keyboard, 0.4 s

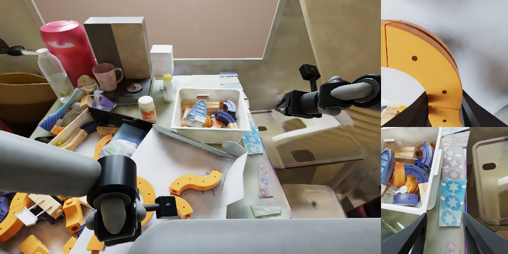R 298 384 462, -25 71 66, 96 24 10, 41. L -150 484 149, -18 98 10, 20 13 -97, 33. Base. Camera 608, 0 71 70, 100 -1 0

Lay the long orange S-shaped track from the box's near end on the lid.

L> a5 f16 s4 k1 e2 j1 x5
